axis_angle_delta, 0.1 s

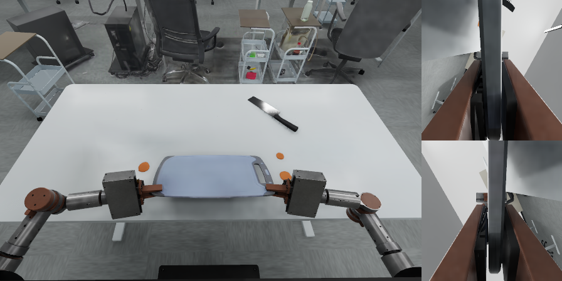R 415 -193 120, 18 98 -9, -44 0 -90, 8. L 415 161 121, 19 -98 -11, 44 -1 90, 8. Base. Head 0 53. Camera 156 3 721, 60 -1 -80, -1 -100 1

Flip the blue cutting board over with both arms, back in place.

right position: 4.2 -0.2 2.9; rotation: -0.01 1.00 0.01 11.4; gripper: 0.0
left position: 4.1 -0.2 2.8; rotation: -0.01 1.00 0.02 11.4; gripper: 0.0
base: 0.0 0.0 0.0
